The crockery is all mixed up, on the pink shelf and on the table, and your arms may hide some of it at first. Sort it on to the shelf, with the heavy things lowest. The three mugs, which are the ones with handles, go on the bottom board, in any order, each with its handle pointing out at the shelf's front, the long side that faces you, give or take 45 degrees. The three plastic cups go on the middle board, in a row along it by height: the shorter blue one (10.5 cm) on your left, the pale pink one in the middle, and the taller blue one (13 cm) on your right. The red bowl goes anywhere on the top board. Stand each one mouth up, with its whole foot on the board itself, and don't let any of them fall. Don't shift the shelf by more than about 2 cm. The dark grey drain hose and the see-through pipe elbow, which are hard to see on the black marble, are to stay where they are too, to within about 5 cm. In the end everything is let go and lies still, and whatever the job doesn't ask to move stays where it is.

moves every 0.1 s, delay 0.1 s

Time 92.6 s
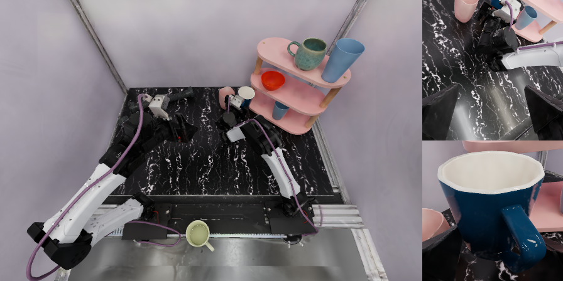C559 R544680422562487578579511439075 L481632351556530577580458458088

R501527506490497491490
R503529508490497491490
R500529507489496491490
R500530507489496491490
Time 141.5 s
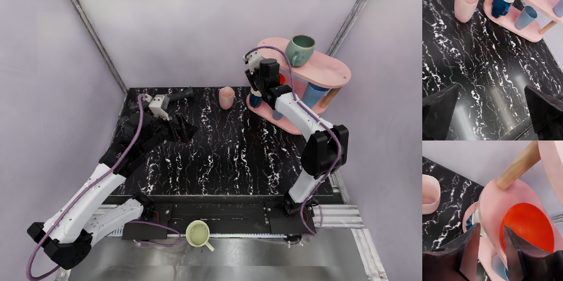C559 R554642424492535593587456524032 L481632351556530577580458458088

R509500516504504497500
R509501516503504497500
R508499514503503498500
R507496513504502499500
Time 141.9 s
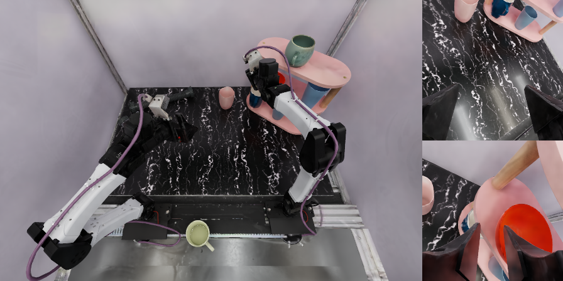C559 R556643426495535593586455522032 L481632351556530577580458458088

R505495510504502499500
R505494509504502499500
R503495509504501499500
R503495509504501499500
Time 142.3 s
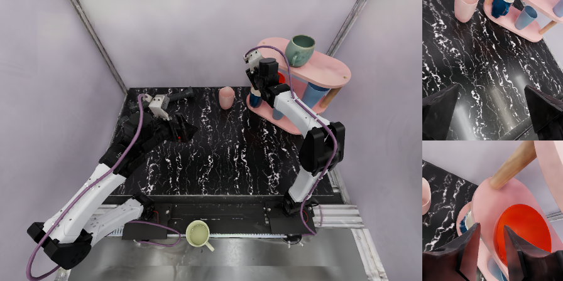C559 R556643427496535594586454521032 L481632351556530577580458458088

R502495508503501499500
R503496506
R502497503
R501498501
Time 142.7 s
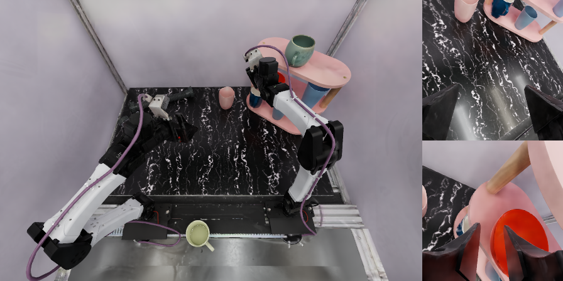C559 R557642429497532595586453519032 L481632351556530577580458458088

hold
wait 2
R503507500
R506513501
R508518501
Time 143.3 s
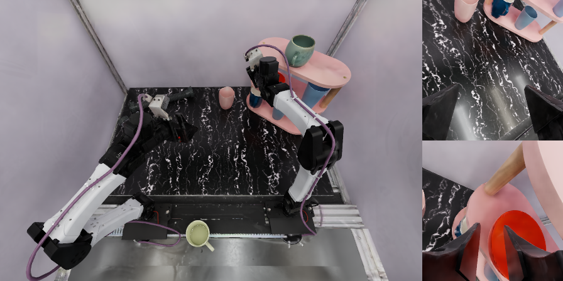C559 R557641429497531595586453518032 L481632351556530577580458458088

R508524500
R505525499
R501518499498497500500
R498512499499497500500
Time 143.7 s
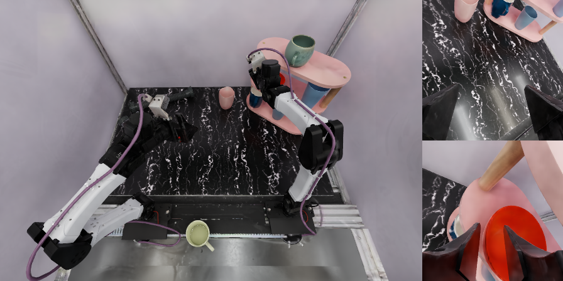C559 R561645430500531595586452516032 L481632351556530577580458458088

R497510498499497500500
R496512497498497500500
R496513497497497500500
R496512497497497500500
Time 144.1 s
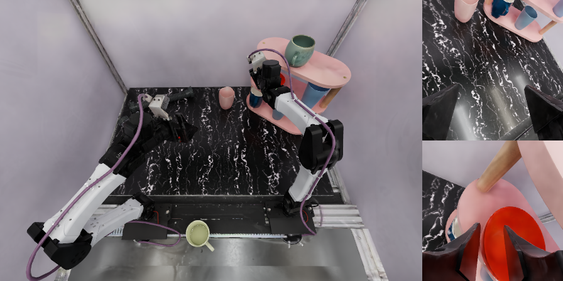C559 R561645431499530595586452515032 L481632351556530577580458458088

R497510497498498500500
R498507498
R499503498499499501468
R499498500500500501468
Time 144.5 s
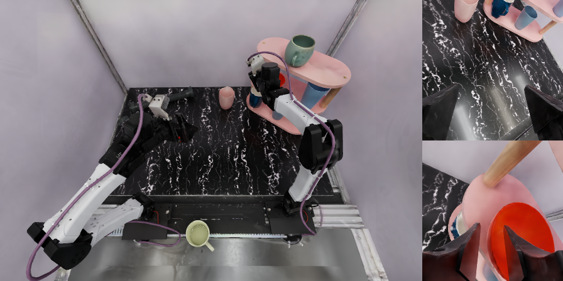C559 R561649430498532595586452518027 L481632351556530577581458458088

R500496500501500501479
R500496500
R500496500
R501497500
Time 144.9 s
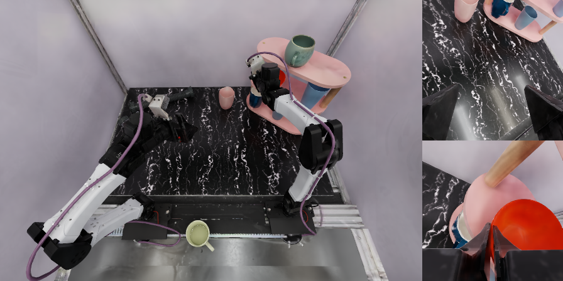C559 R560649430497533594586452519004 L481632351556530577581458458088

R501488500
R500481500
R500481500
R500482500
R500490499
R500494498
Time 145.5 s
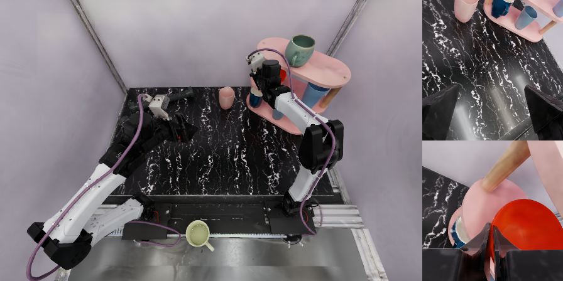C559 R560646430497532595586452519004 L481632351556530577581458458088

R501494498
R500493498
R500492499
R500492499
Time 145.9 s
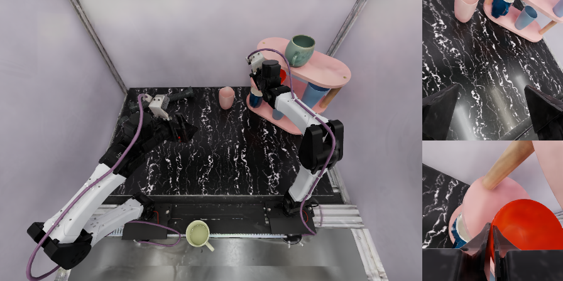C559 R560646430497533594586453519004 L481632351556530577581458458088

R500493499
R500496499
R500497499
R500497499
R500497499
R500497499
R500497499
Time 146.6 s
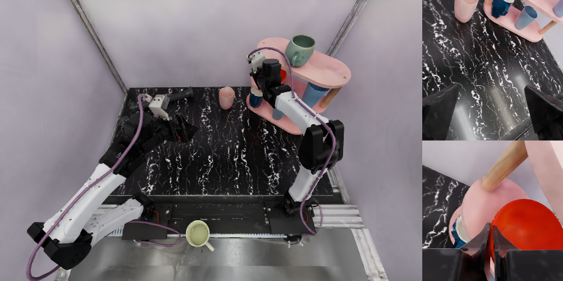C559 R560645430497533594586453519004 L481632351556530577581458458088

R500498500
hold
hold
hold
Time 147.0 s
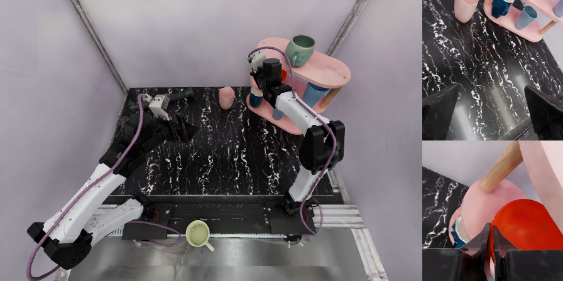C559 R560644430497532595586453519004 L481632351556530577581458458088

R496500491500501500497
R491499481500502500497
R487497468499504500497
R485497458499506500497
R483499457498506500497
R489502456497508500497
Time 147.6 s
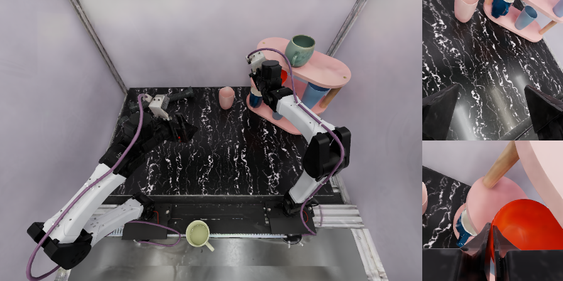C559 R557639421498530596587454516004 L481632351556530577581458458088

R496504456496509500497
R500506454495510500497
R505502454494510500497
R509498455494510501497
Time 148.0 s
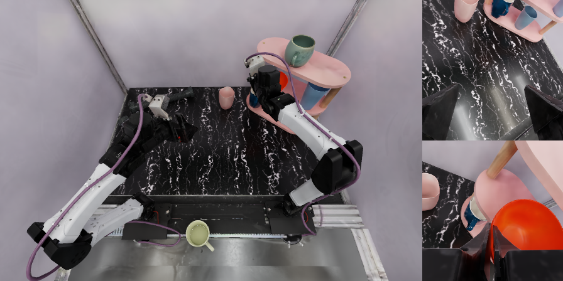C559 R554635410501528596589456512004 L481632351556530577581458458088

R512499460494509500497
R521493459494509501497
R527488457493509501497
R534478460492508503497
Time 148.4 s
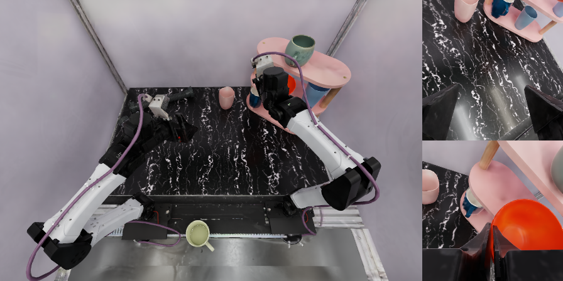C559 R558626396506529596591460506004 L481632351556530577581458458088

R539466464493508504497
R541459476494506504497
R540463485493504504497
R536475498490499503497
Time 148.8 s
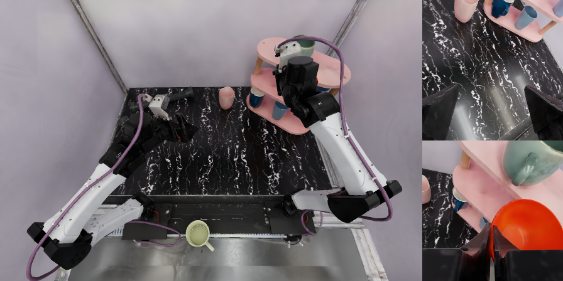C559 R570608386512527596594467498004 L481632351556530577581458458088

R533486509488495502497
R530503521487491500497
R527515527486488498497
R523519529487485498497
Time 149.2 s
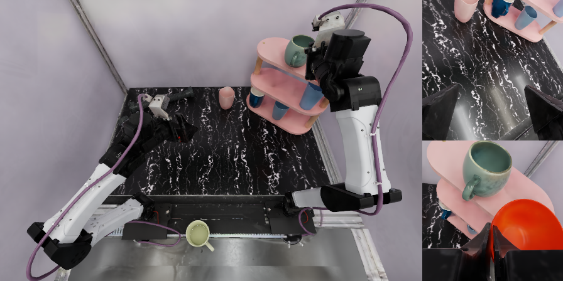C559 R585593386513526596596472495004 L481632351556530577581458458088

R523516531489483498497
R523514532492482498497
R516516528493484498497
R511522527493485498497
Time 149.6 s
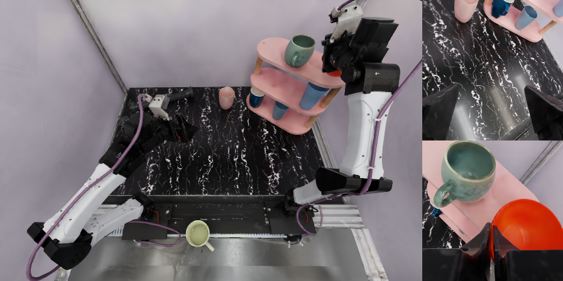C559 R596593392505531595596472504004 L481632351556530577581458458088

R507525525494486498497
R507523522495488498497
R507525519496491498497
R504527519496493499497
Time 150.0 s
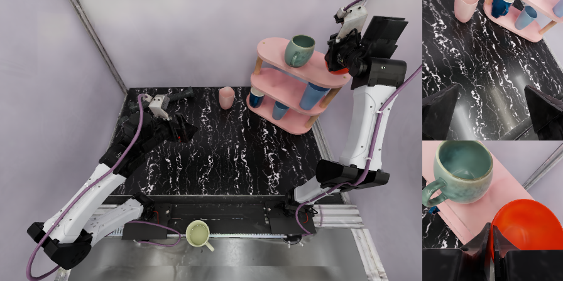C559 R600595395497533594595472513004 L481632351556530577581458458088

R503529519496494499497
R504525516497495499497
R504517513499496498497
R503514511500497498497
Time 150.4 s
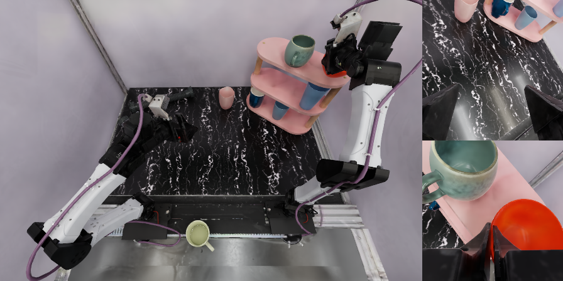C559 R600601398493537593595473518004 L481632351556530577581458458088

R502514510500497498497
R502515508500497498497
R502514508500498498497
R502511508
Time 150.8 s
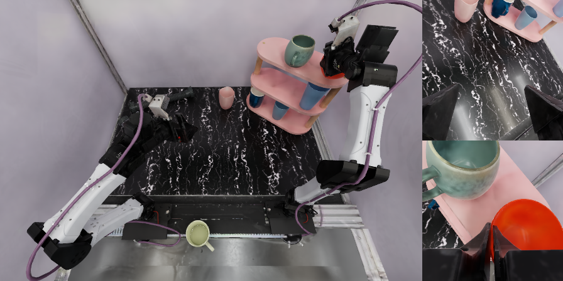C559 R601604399492537593595473519004 L481632351556530577581458458088

R502508508
R502507507
R501508507
R501509507
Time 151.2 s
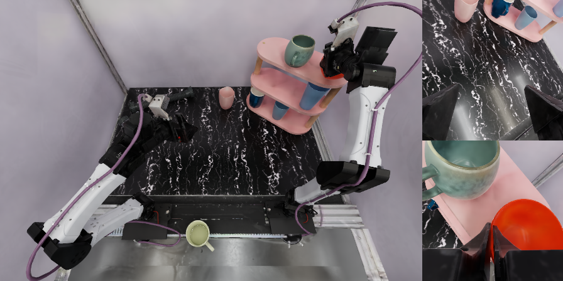C559 R601604399492536593594473519004 L481632351556530577581458458088

R501508506
R501506505
R500504504
R500504503
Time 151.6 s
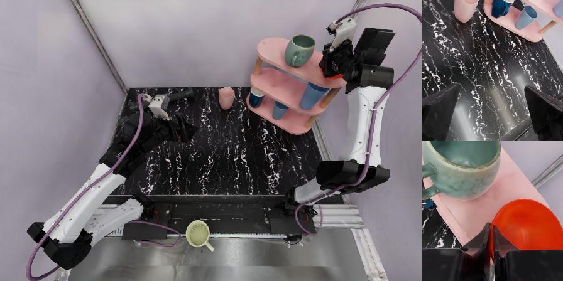C559 R601605400491536593594471520004 L481632351556530577581458458088

R500504502
R500504502
R501504502
R501504502
R501504502
R501503501
hold
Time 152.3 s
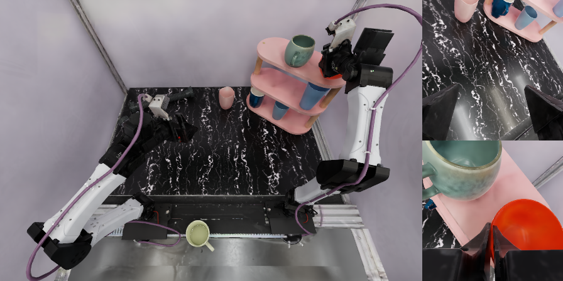C559 R601606400491536593594471520004 L481632351556530577581458458088

hold
hold
R500500499500500500518
R500500499500500500518
R500500500500500500516
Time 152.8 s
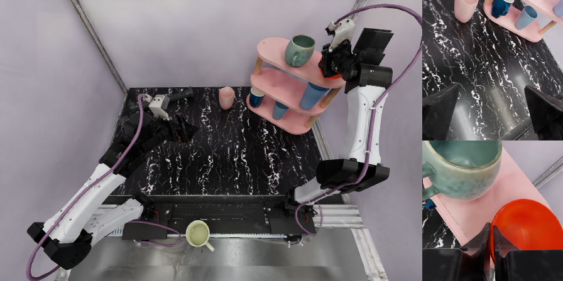C559 R601606401491537593594471520012 L481632351556530577581458458088

hold
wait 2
R497493499
R494486498
R490479496
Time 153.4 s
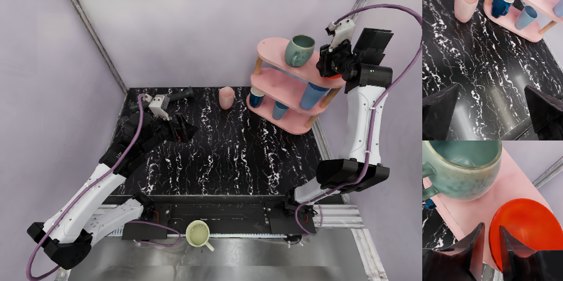C559 R601606401491537593594471520021 L481632351556530577581458458088

R487475494
R482477481501503502500
R477482471501504504500
R481490473499505505500
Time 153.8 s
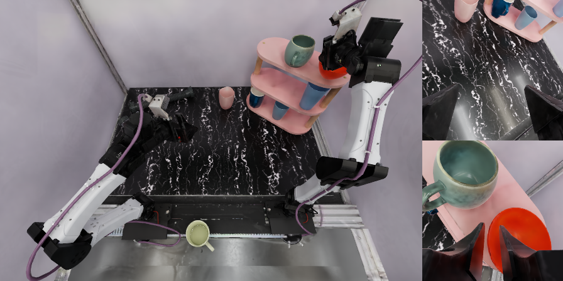C559 R598598400490534594593470520021 L481632351556530577581458458088

R482487465501506505500
R483484462503508505500
R481494464504509506500
R480501467505511507500
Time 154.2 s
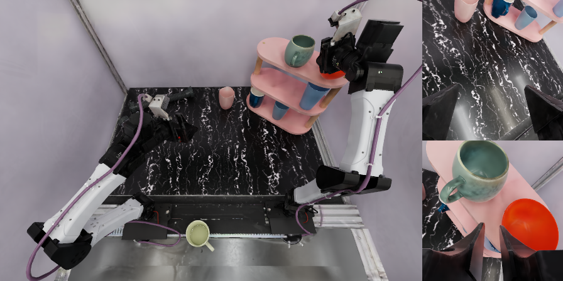C559 R593595392492533594595473517021 L481632351556530577581458458088

R482516478506513507512
R485523490508516507512
R491520498508515506509
R495519505509516506511
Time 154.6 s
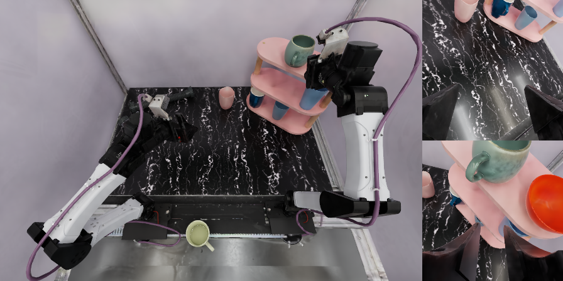C559 R585605383497533594597478511033 L481632351556530577581458458088

R498516508511517505510
R496523508512517505508
R497513505511514505500
R499510507512514505510
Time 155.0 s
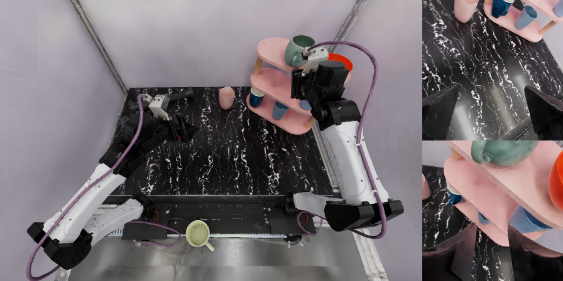C559 R583616385506532595598479501043 L481632351556530577581458458088

R499509509513515505510
R495519510512515505507
R496515507510512505500
R498515508510513505510
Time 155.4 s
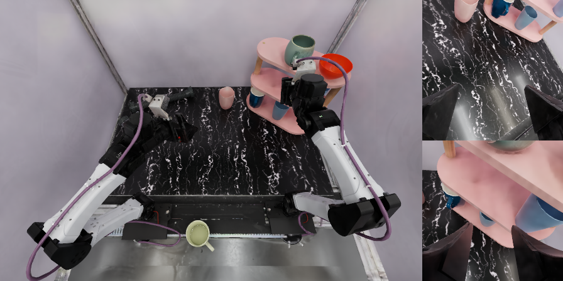C559 R580628388515528595598481490053 L481632351556530577581458458088

R498516510511514505510
R495527512510514505507
R495523511508511504500
R497524511508512504509
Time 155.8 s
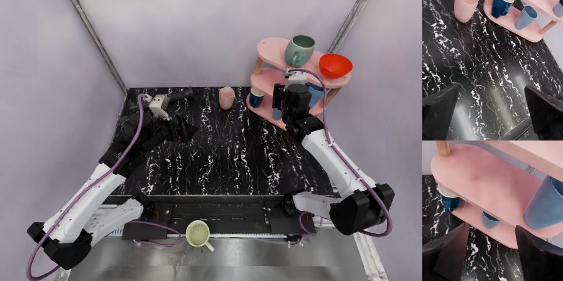C559 R579637390523524594597484481062 L481632351556530577581458458088

R497522511510513505509
R495528511510514505507
R496524509508511504500
R497524508509512504508
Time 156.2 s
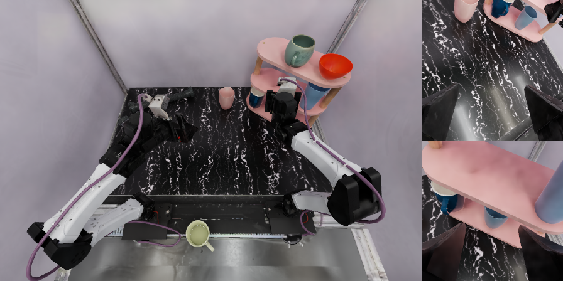C559 R577647393529521593595486473071 L481632351556530577581458458088

R498522508511512504508
R496529509511513504506
R497525507509511504500
R499525506510512504506
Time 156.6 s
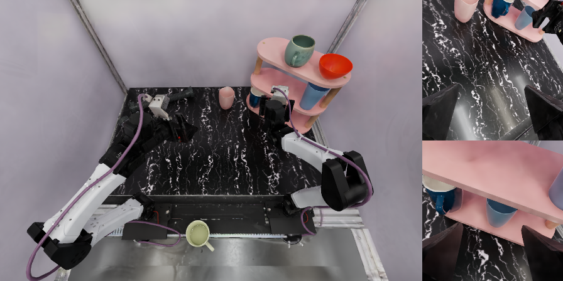C559 R576660396537519591593487465079 L481632351556530577581458458088

R501523505512513504506
R500529505513514504500
R500526503510511503500
R503524501511511503500
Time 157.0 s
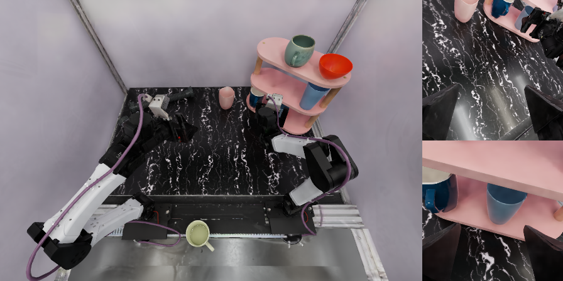C559 R576672398545515588589489456084 L481632351556530577581458458088

R507521501514512504500
R509526501515513503500
R511531500513513502500
R512525499512512502500
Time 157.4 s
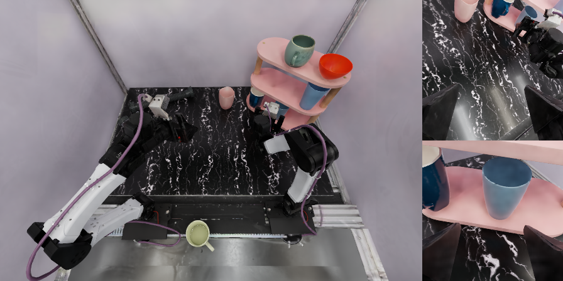C559 R578684400552509585585494448084 L481632351556530577581458458088

R511512500512510502500
R512503503511508502500
R513499506509507501500
R513497507507506500500
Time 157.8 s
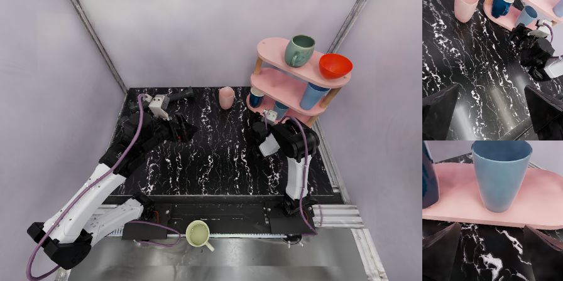C559 R580691400557503582582498443084 L481632351556530577581458458088

R512495509505505500500
R509494509503503500500
R507495510502502500500
R506497510
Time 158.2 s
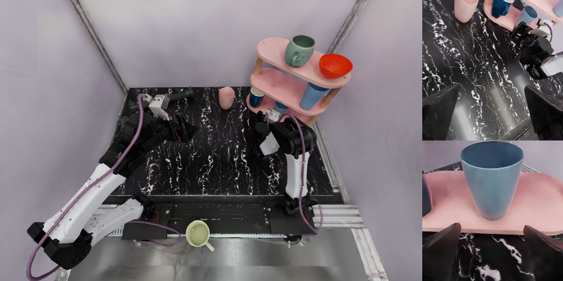C559 R584691402560500580580501440084 L481632351556530577581458458088

R505498510
R505500510
R503501508
R502502506
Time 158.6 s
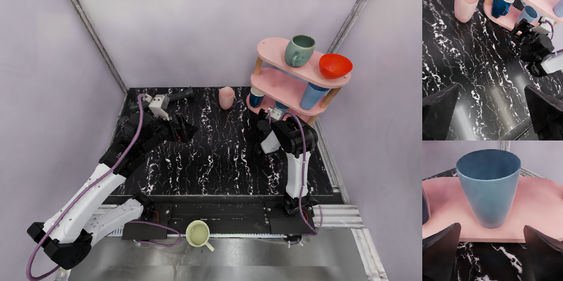C559 R586689404561499579579503439084 L481632351556530577581458458088

R499503504
R499502504
R499502504
R499502503
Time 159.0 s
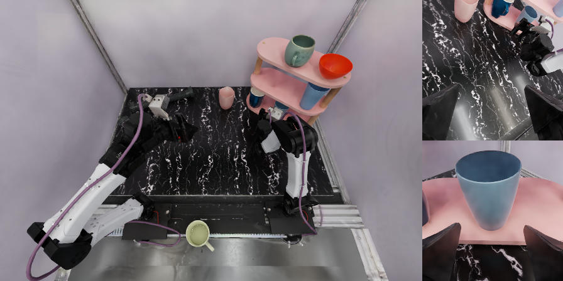C559 R587689405561499579579503439084 L481632351556530577581458458088

R499503502
R500504500
R500503500
hold
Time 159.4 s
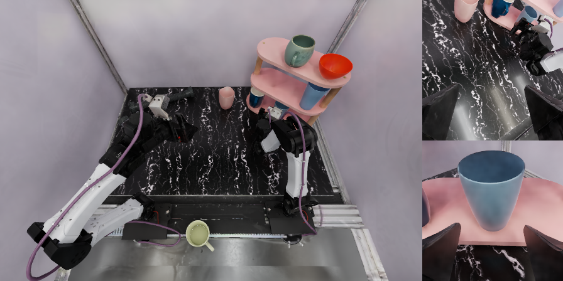C559 R587690406561499579579502439084 L481632351556530577581458458088

hold
hold
hold
hold
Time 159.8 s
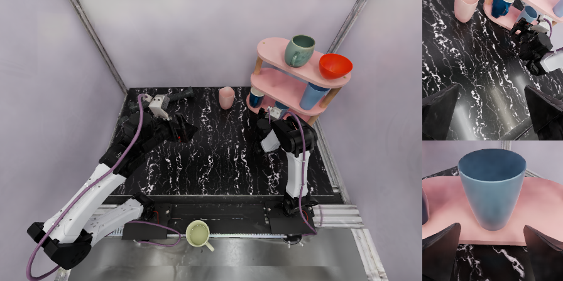C559 R586690406561500579579501439084 L481632351556530577581458458088

R505501506
R510502513
R516504519
R519506521
R512505515
R508505514
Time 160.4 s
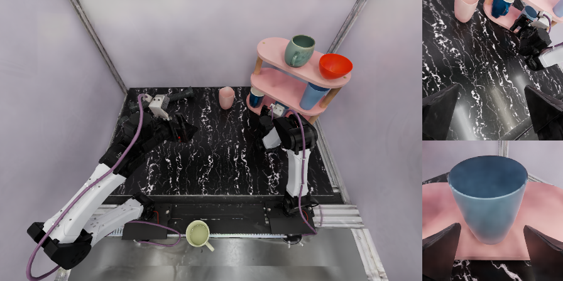C559 R592691411563499578578502437084 L481632351556530577581458458088

R506504513
R507504514
R506504510
R503503505
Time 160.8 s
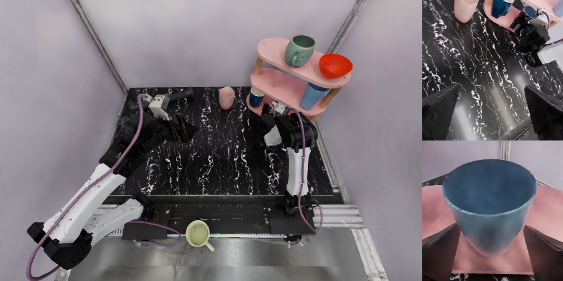C559 R594692415562499578578502438084 L481632351556530577581458458088

R499502502
R499500502
hold
hold
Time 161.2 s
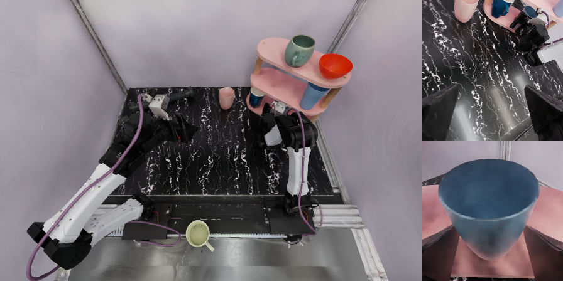C559 R595693415562500579579501438084 L481632351556530577581458458088

hold
hold
hold
R501500500501501500463
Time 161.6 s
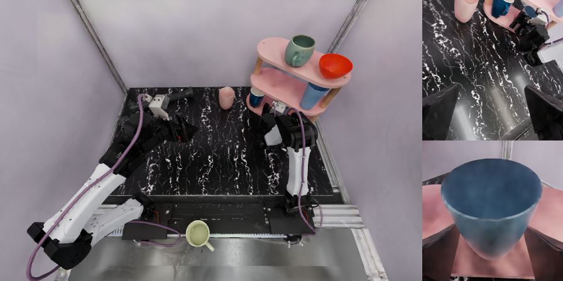C559 R594693416561500579579501439084 L481632351556530577581458458088

R500500500501501500463
R500500500500501500473
R500499499500500500481
R500499499500500500481
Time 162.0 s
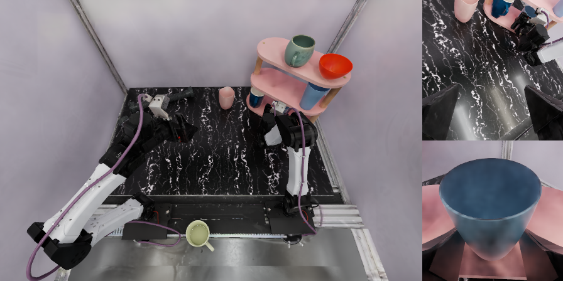C559 R594693416561500579579501439068 L481632351556530577581458458088

R500500499500500500481
R500491499
R500483499
R500484499
R500484499
R500485499
R500485500
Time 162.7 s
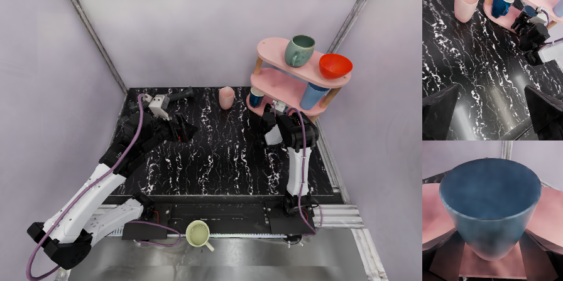C559 R594693416561501579579499439068 L481632351556530577581458458088

R500485500503500501490
R499485500503500501490
R500485500503500501490
R500489500
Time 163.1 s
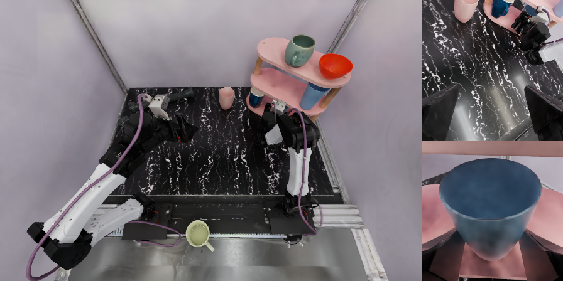C559 R594691416561501579579500439068 L481632351556530577581458458088

R500496499
R500502498
R500505498
R500504499
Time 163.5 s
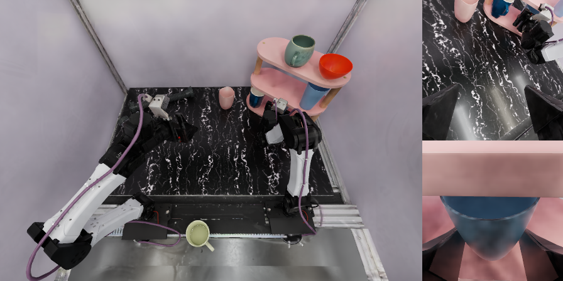C559 R594688416561499579579501439068 L481632351556530577581458458088

R500503500
R500502500
R500502500
R500502500
R500502500
R500502500
R500502500
R490502493
R481502486
R470500478
R461495474
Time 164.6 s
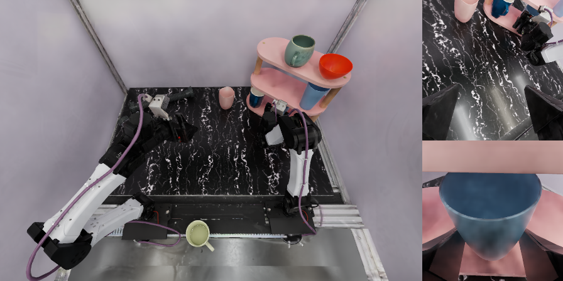C559 R593691414561501579579499439068 L481632351556530577581458458088

R466487479504501501490
R468481478506502502490
R470480477506504502490
R475483478505504502490
